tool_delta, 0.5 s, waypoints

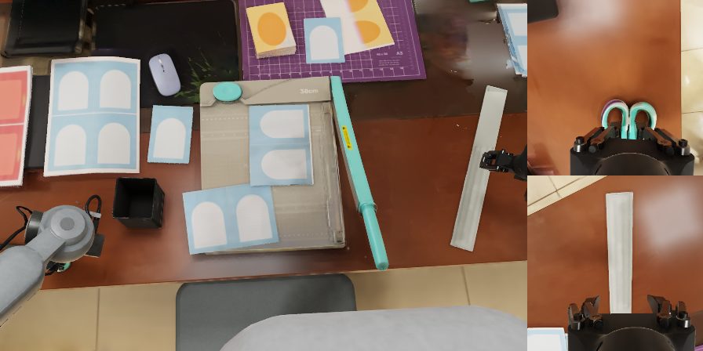R 486 959 322, 9 96 25, -94 0 33, 71. L -454 1076 171, -38 92 4, -11 0 -99, 19. Camera 1088, 0 95 31, 100 0 0

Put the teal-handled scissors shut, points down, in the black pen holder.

R500500500500500500499 L481499461500500500481
